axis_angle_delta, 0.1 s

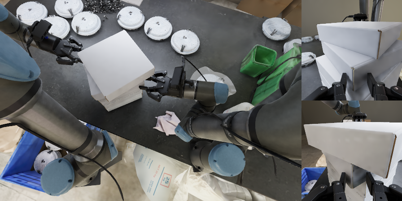R 331 -12 231, 33 91 -24, 94 -35 0, 43. L 469 236 236, -34 -91 -26, -94 35 0, 42. Camera 72 2 765, 31 -7 -95, -9 -100 4

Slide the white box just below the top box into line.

right position: 0.1 0.2 0.3; rotation: 0.28 -0.33 -0.90 0.1; gripper: 4.2
left position: -0.1 -0.3 0.4; rotation: -0.01 0.23 -0.97 0.2; gripper: 4.2
